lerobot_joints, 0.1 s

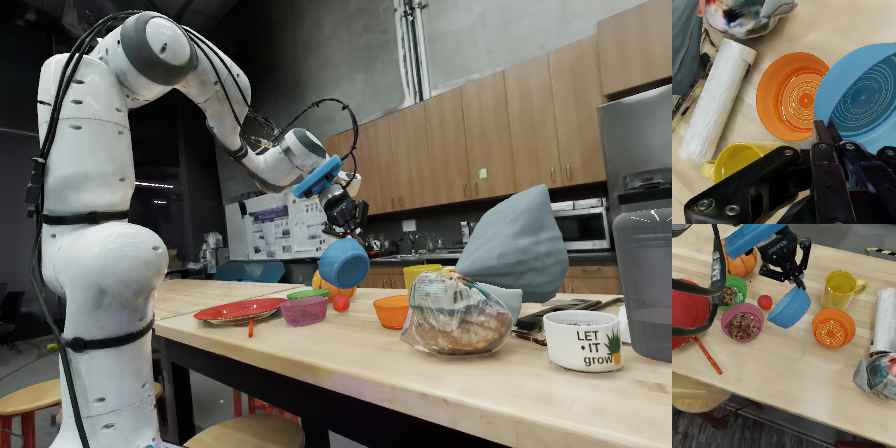R joints -11 -1 4 -117 -34 96 -3, 449 -205 176, -34 -52 -78, -19 85 -49, 2. Camera -301 -552 195, 88 47 3, 47 -87 -12
{"j1.pos": -11.2, "j2.pos": -1.5, "j3.pos": 3.8, "j4.pos": -116.6, "j5.pos": -34.1, "j6.pos": 96.1, "j7.pos": -2.7, "grip.pos": 2}

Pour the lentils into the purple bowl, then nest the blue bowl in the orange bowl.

{"j1.pos": -15.2, "j2.pos": -7.6, "j3.pos": -2.3, "j4.pos": -121.9, "j5.pos": -25.2, "j6.pos": 107.9, "j7.pos": -14.0, "grip.pos": 0}
